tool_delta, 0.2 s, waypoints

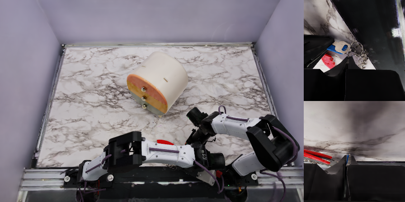R 148 954 265, -33 92 -21, 78 14 -61, 4. L 119 929 226, 1 99 16, -44 15 -88, 2. Camera 965, 0 87 49, 100 0 0

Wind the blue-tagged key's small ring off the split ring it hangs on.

R504481492513504479496 L479496508496481501498
